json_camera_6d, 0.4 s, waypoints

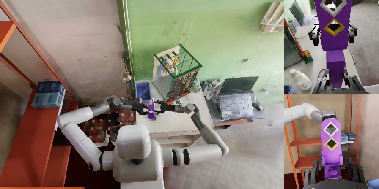R 94 89 1093, -99 -8 -10, 2 -86 51, 63. L 44 121 1146, 91 23 34, -2 86 -52, 30. Camera 1241, -1 -52 -85
{"right": {"position": [0.094, 0.089, 1.093], "rotation": [0.126, -0.506, -0.853, 0.016, -0.859, 0.512], "gripper": 0.063}, "left": {"position": [0.044, 0.121, 1.146], "rotation": [0.407, -0.464, -0.787, -0.024, 0.856, -0.517], "gripper": 0.030}}

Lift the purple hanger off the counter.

{"right": {"position": [0.114, 0.090, 1.095], "rotation": [0.126, -0.506, -0.853, 0.016, -0.859, 0.512], "gripper": 0.064}, "left": {"position": [0.044, 0.121, 1.145], "rotation": [0.407, -0.464, -0.787, -0.024, 0.856, -0.517], "gripper": 0.000}}
